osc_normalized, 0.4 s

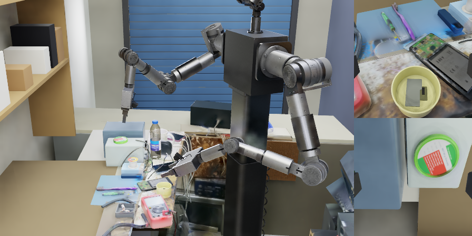R 570 -223 227, 14 -6 -99, 34 94 -1, 80. L 492 197 123, 67 -55 -50, -64 -77 -1, 80. Camera 990 1676 927, -32 -88 -34, -94 34 0

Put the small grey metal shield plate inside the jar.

[0.000, 0.000, 0.000, 0.000, 0.000, 0.000, -1.00, -0.046, 0.035, 0.122, 0.000, 0.000, 0.000, -1.00]
